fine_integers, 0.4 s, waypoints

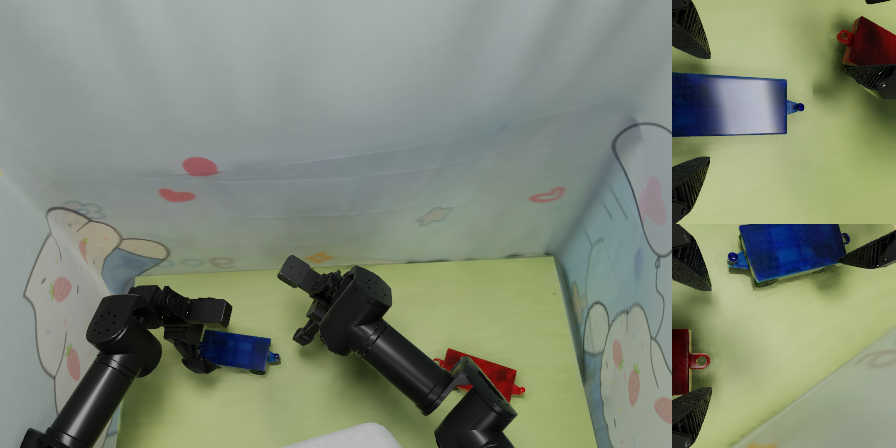R 518 49 78, 20 36 -91, 87 -49 0, 92. L 458 231 79, -7 -37 -93, -98 19 0, 92. Camera 52 -16 1376, 47 -1 -88, -5 -100 -2
51763,4911,7799,-24831,-14544,-5308,9240,45839,23067,7939,17933,-21789,3545,9240

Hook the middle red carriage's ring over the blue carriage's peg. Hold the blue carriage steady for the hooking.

50864,2070,7605,-24860,-14545,-5326,9240,45838,23102,7910,17949,-21776,3556,9240
